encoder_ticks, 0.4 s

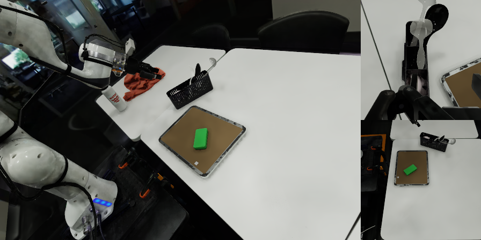R joints 16 7 4 -135 -76 149 -66, 571 139 265, 60 -32 -73, -47 -88 0, 75. Camera 218 -623 642, 29 71 -64, 65 -64 -41
2230,2123,2092,511,1178,3744,1292,75

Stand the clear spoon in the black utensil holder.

2222,2108,2101,500,1187,3735,1281,75
